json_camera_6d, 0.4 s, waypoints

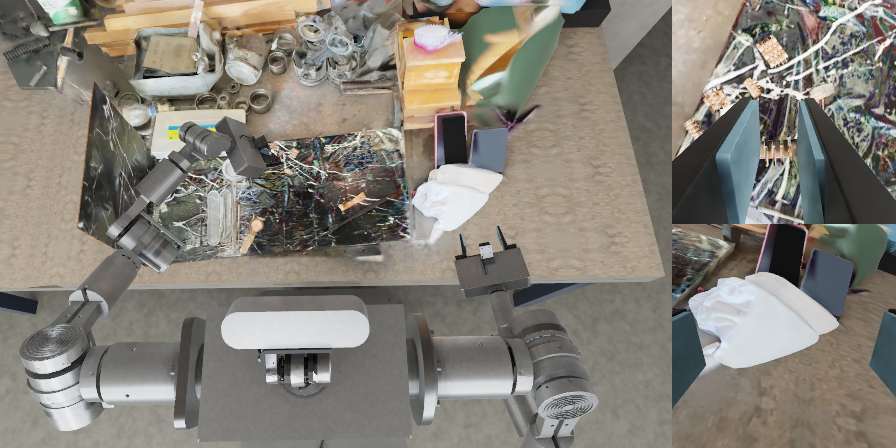R 362 34 1118, -2 -76 65, 95 -23 -23, 82. L -195 -193 1255, 47 4 88, 43 86 -27, 17. Camera 1207, 0 -32 -95
{"right": {"position": [0.362, 0.034, 1.118], "rotation": [-0.322, -0.608, -0.725, 0.946, -0.226, -0.230], "gripper": 0.082}, "left": {"position": [-0.195, -0.193, 1.255], "rotation": [0.767, -0.510, -0.389, 0.432, 0.859, -0.274], "gripper": 0.017}}

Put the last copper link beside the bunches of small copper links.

{"right": {"position": [0.362, 0.034, 1.118], "rotation": [-0.322, -0.608, -0.725, 0.946, -0.226, -0.231], "gripper": 0.082}, "left": {"position": [-0.214, -0.216, 1.297], "rotation": [0.590, -0.748, -0.304, 0.726, 0.656, -0.206], "gripper": 0.011}}
